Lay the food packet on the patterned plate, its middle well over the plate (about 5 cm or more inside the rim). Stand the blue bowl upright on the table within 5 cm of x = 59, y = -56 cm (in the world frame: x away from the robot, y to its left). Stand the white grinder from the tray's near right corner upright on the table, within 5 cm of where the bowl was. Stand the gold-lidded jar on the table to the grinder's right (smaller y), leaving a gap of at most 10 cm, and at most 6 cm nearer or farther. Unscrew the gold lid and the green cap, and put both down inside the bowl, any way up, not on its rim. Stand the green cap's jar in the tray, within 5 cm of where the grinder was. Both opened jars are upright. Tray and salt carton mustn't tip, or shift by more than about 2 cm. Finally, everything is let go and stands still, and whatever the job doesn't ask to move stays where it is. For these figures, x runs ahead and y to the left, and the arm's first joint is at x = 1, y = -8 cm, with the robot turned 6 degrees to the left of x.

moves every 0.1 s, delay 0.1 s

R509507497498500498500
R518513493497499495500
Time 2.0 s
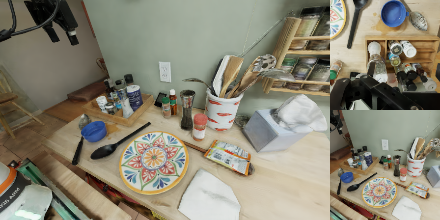C535 R420512364494599512409490540088e364458252

R535526487494499491493
R550536482492498487493
R563545478491498485489
R569550475489497483495
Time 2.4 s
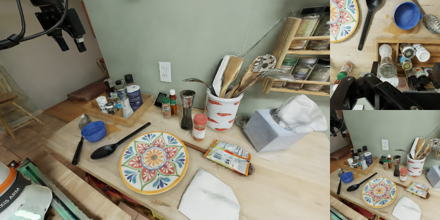C535 R428518361503600507409500540081e364458254

R572551474489497483490
R572551473488497482494
R572551473488496482490
R571551473488496482495
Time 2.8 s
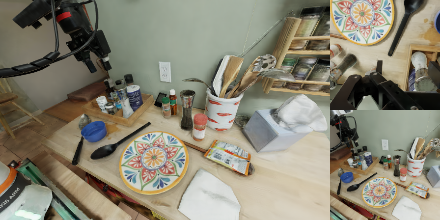C535 R449533354520598496410520538070e364455260

R571551474488496483490
R571551474488497483494
R571551475488498483490
R570552476489498483495
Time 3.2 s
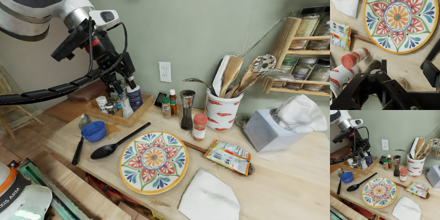C535 R469548345538591485414541531059e368452270

R570553477489498483489
R569553479489498483494
R569554480489498483489
R571554482490498483495
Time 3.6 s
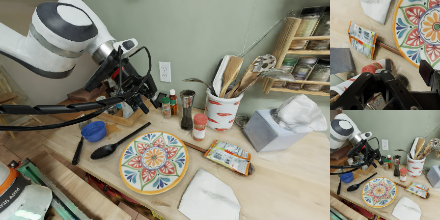C535 R488563336554580475423559522048e379449285

R571552486491498484490
R569552489492499485495
R563549492494499487495
R558546492495500488500
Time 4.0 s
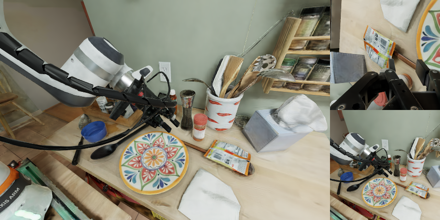C535 R505577329567567469433573513038e397452297

R553542492496500489500
R549538491496501489500
R541532492497501491500
R535526493498501492500
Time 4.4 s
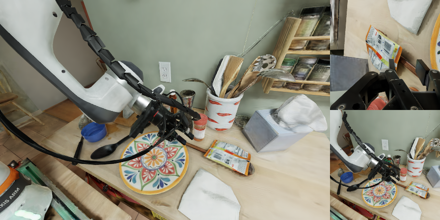C535 R517590326573559466440579509037e413458306

R526516496499500494500
R520507498500500495500
R515500499500500496500
R512496499500500497500
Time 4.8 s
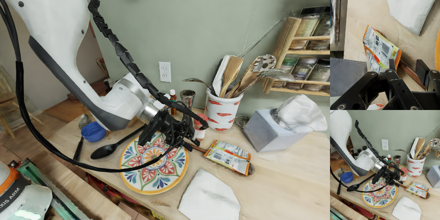C535 R522596325575557465442581508037e420463309

R510495499
R509496498
R508497498
R505499498
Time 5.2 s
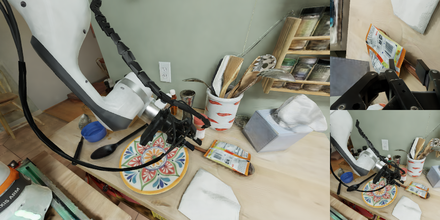C535 R524595325576555465444582508037e421463309

R503501499
hold
hold
hold
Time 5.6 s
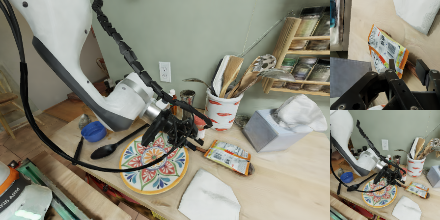C535 R525595325576555465444583508037e421464309

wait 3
R506504497
R512509494
R518514490
R521518488
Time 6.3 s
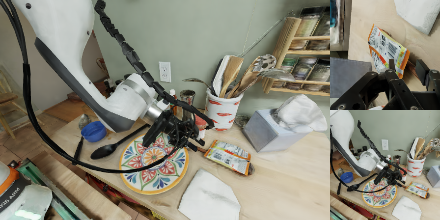C535 R526596324577554465445583508037e423464310

R521519490
R519518493
R517516496
R515515497
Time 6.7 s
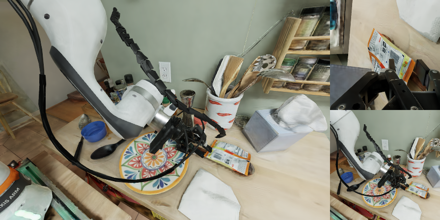C535 R532600320577553464446584507037e427468311

R511511499
R506508500502499502500
R502506502502499502500
R500504503502499502500
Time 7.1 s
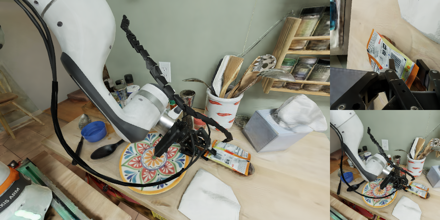C535 R535602319577552464446584507037e430471311

R499503502502499503463
R499503502502499503463
R499502502502499502465
R500501500501500501475
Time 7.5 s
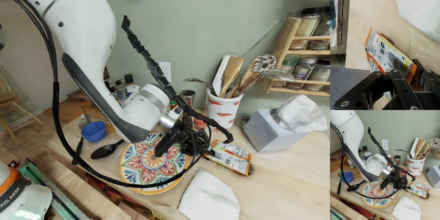C535 R535603320577553465445583508021e431471311

R500501500501500501483
R498502500501500501487
R498502500500500501489
R498502500500500501490
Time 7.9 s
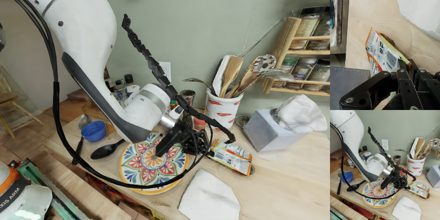C535 R536603320577554465445583508010e431471311

R498502500500500501490
R498501500500500501490
R498501500
R498501500
R498501500
R498501500
R495490497499500499491
R492478495498500497491
R490469493497500495491
R488459491496500493491
R490462492496500493491
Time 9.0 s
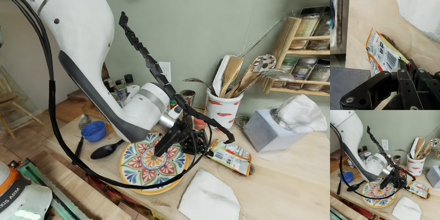C535 R535601319577554465445583508009e429470310

R493467493496500494491
R496473494496500494491
R498478494496500494492
R500481495496500494492
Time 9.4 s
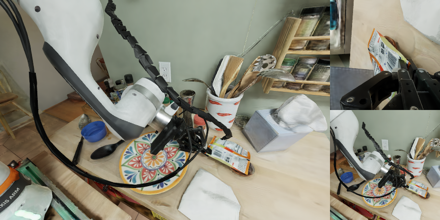C535 R533597318577554466446584509008e426466309

R501482495496500494492
R501483497496500495493
R500487499497500496493
R500492500
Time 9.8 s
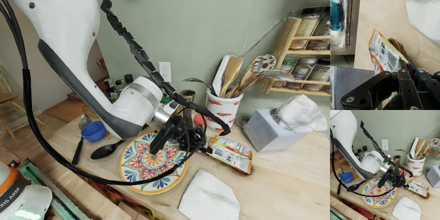C535 R533594317579550464449586506008e425465309

R500497499
hold
R501502498
R501502499
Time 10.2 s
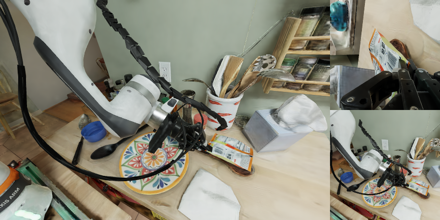C535 R532592317580548464450587505007e423464309

R501502501
R501502501
R501502501
R489502499501500500493
R478501496502501500493
R457500494503501500493
R442496494504501498493
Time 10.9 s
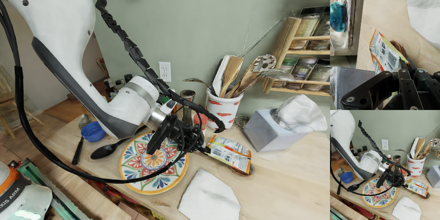C535 R530593316579549463449586505007e422464308

R430492497505502497493
R423489500506502497493
R422487506506502497493
R422486510506503497493
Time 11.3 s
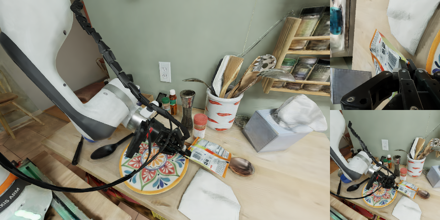C535 R512594316579550465450586508007e414459307

R422486512506504497493
R423487513506504497494
R425488511505504497494
R428489509505504497494
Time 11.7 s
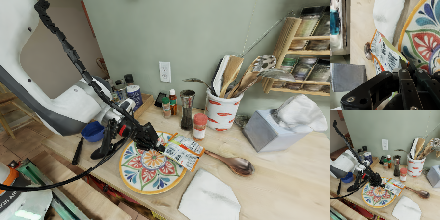C535 R490593321579551467450586513007e403454304

R439495505505504497494
R450500503505504497494
R466509500503504497494
R477516499502504498494
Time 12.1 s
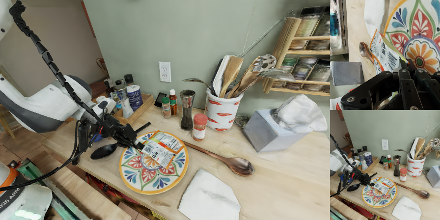C535 R472593323580551468452586517007e394452303

R487521499501503499494
R492527500501504499494
R496522500500503500494
R499517503
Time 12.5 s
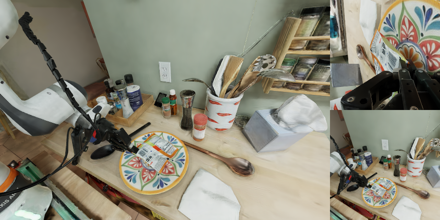C535 R468597322580550467453587518006e395453306

R502511506
R504507508
R504505508
R503504507
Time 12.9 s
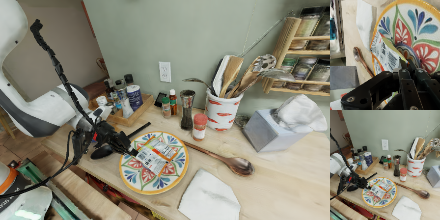C535 R467599321580550466453586518006e398454308

R502505506
R501504503
R500503501
hold
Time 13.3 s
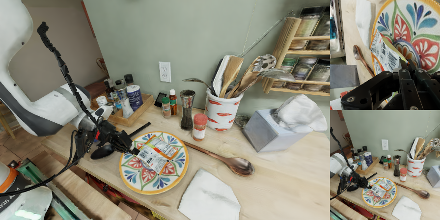C535 R468600323580550467454587519006e399455310

hold
hold
R500498499
R500498499
R500498499501501500514
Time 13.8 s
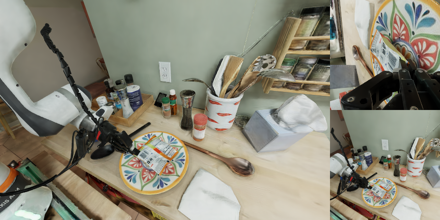C535 R468601323580550466454587519006e400455311

R500498499501501500514
R500498499500501500514
R500498499500500500505
R500498499
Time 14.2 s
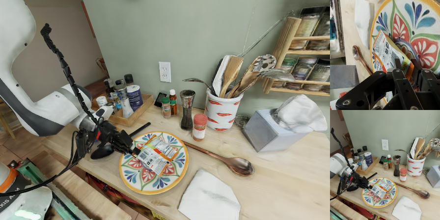C535 R468601323580550466454587519020e400455311

R499498499
R499498499
R499498499
R499499498
R499499498
R499500498
R490494502
R481489505
R471483512501501502500
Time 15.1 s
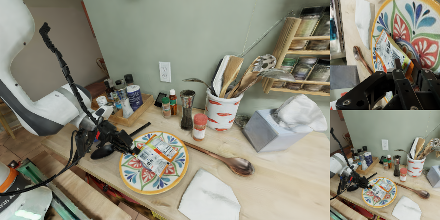C535 R467600323579550466454587520020e399455310

R465479518502502503500
R456477529508506508500
R449477537513510513500
R442477546518515518500
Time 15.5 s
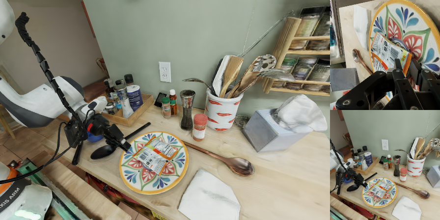C535 R457596328575555462452584526020e390452305

R439476552521517520500
R438478558523517521500
R437480561523517521500
R436486561524518522506
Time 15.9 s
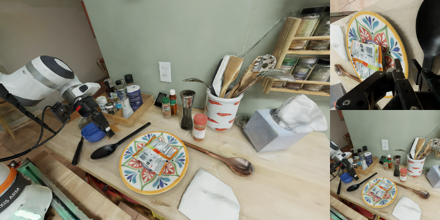C535 R438590341554575461446566552020e379449293

R435490561524520523506
R438497559522520522505
R442502556521519521500
R450506550517516517500
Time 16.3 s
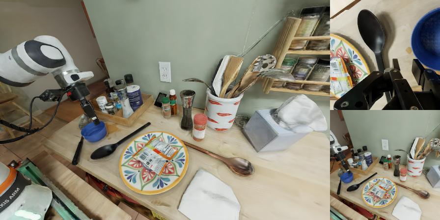C535 R417587356528592473448538577026e375449286

R457508544514513515500
R467509536511510512500
R474510531508509510500
R485509522505506507500
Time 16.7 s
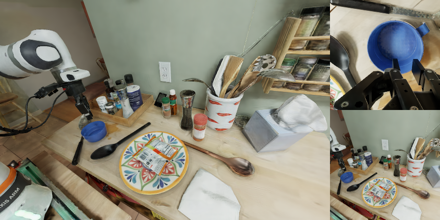C535 R404587367511598484455519587026e375449286

R492508516502504504500
R497507513501502502500
R498506512
R498505511
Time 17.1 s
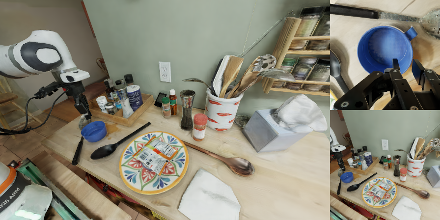C535 R402588369507599487457515589026e376449287

R498505511
R498505509
R499504507
R500503504
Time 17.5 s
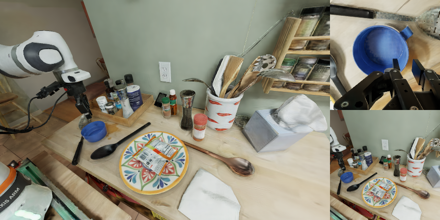C535 R401589371506599487458514590026e377449289

hold
hold
R501498499
R501498498
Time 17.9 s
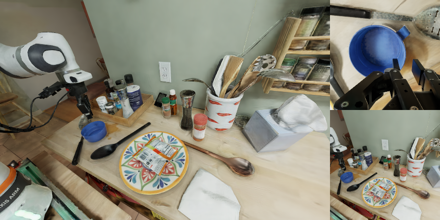C535 R401590372505599487458514590026e378449291

R501498498
R501498498
R501498498
R501498498
R501498498
R501498498
R501498498
R500499497
R500500497
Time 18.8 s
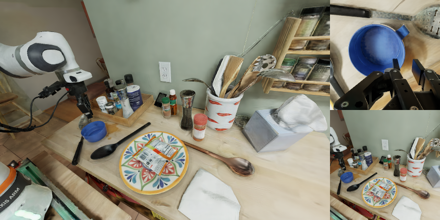C535 R401590372506599487458514590026e378449291

R500501496
R500501497
hold
hold
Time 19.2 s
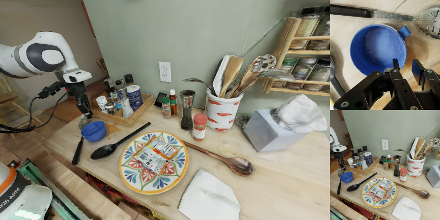C535 R401590371506599487458514590026e378449290

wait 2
R499510500
R499519501
R499531501
R498540503
R498541503
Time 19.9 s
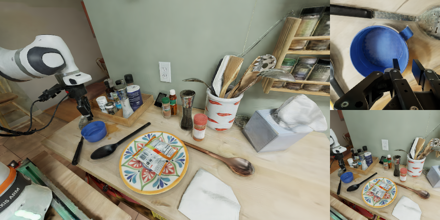C535 R402593371507599488458514590026e379449292

R498538504
R500527505
R501518505
R503510506
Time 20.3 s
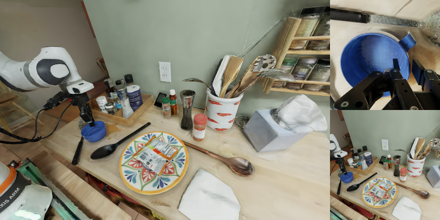C535 R400601370507599487458515589026e382450300

R504506507
R504505507500501501474
R504505507500501501473
R503505506500500501476
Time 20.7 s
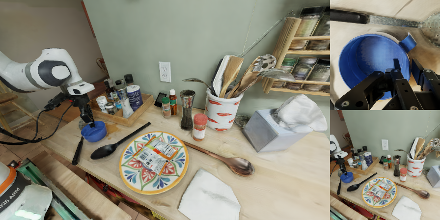C535 R400602370507599487458514590019e382450301

R502505505500500501486
R500504503499500501495
R499503501
R498503500
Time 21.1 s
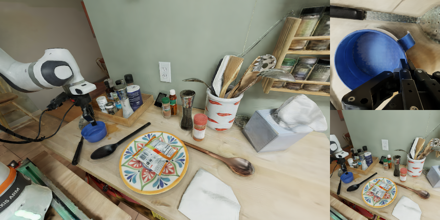C535 R401603371506599488459514590004e383451302

R498503500
R498503500
R498503500
R498503499
R498503499
R499492497
R500481495
R501471493
R502462490
R501466490
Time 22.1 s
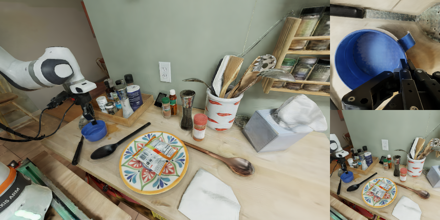C535 R402601372506599487459514590004e382450301

R499473490
R498481490
R496488489
R495491489
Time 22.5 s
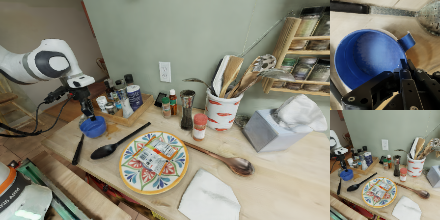C535 R403595372507599487459515590004e380450296

R496492491
R497494493
R498496496
R498498498
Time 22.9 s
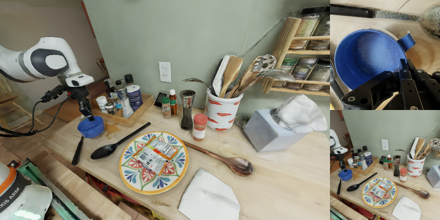C535 R403593370506599486459515590004e379449293

hold
hold
R500501502
R500502502
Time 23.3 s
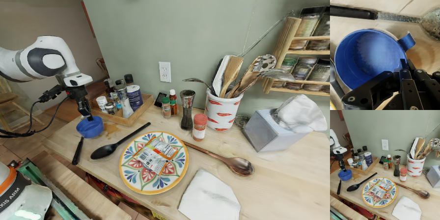C535 R402593369506599487458514590004e378449291

R500502502
R500502502
R500502502
R500502502
R500502502
R500502502
R500501502
R500501502
R500500503
R501500503
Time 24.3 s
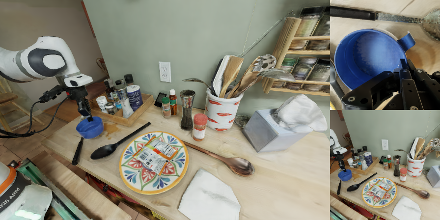C535 R402593369506599486458515590004e379449291

R501500503
hold
hold
hold
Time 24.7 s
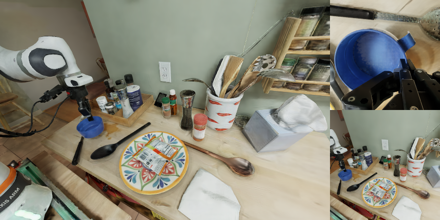C535 R402593370505599487458515590004e379449292

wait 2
R511497494501497499496
R522495489501495499496
R542490478501489499496
R560486468501485499496
R574482458501481499496
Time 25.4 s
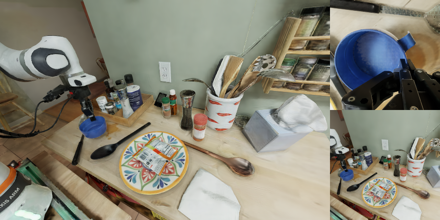C535 R408592368505599487454514588004e380449291

R580479452501480498496
R581479450501478498496
R579480450501477498496
R577484451500477498496
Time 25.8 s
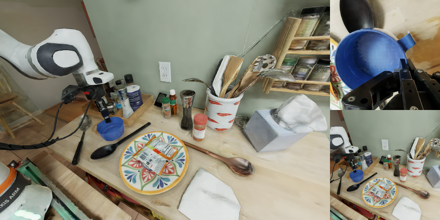C535 R432588358507599489440513579004e381449285

R577487453500477498496
R579489457501477498496
R582492461501477498496
R585496463500477498496
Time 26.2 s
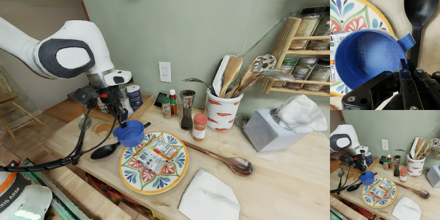C535 R455584344508599491426512566004e383449282

R587500464499476498496
R589503465499476498496
R590505465498477498496
R590506468499478498496
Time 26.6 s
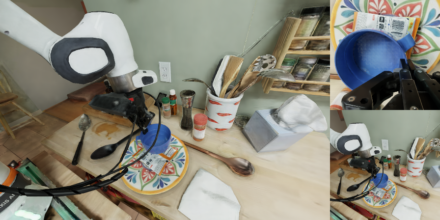C535 R479583332511599494414512549004e390450285

R591506469499479498496
R594506476499478498496
R596507481498477498496
R598509496498475498496
